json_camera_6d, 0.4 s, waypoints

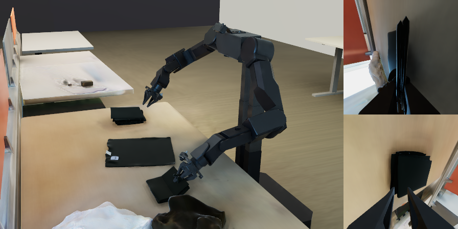R -147 -59 2249, -55 82 14, -77 -43 -48, 28. L 20 259 1525, -75 65 -12, 51 69 52, 8. Camera 802, 0 -94 -34
{"right": {"position": [-0.147, -0.059, 2.249], "rotation": [0.330, 0.371, -0.868, -0.765, -0.434, -0.476], "gripper": 0.028}, "left": {"position": [0.020, 0.259, 1.525], "rotation": [-0.420, -0.326, 0.847, 0.508, 0.689, 0.517], "gripper": 0.008}}

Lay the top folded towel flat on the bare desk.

{"right": {"position": [-0.148, -0.059, 2.249], "rotation": [0.330, 0.371, -0.868, -0.765, -0.434, -0.476], "gripper": 0.030}, "left": {"position": [0.025, 0.263, 1.527], "rotation": [-0.421, -0.325, 0.847, 0.520, 0.678, 0.519], "gripper": 0.028}}
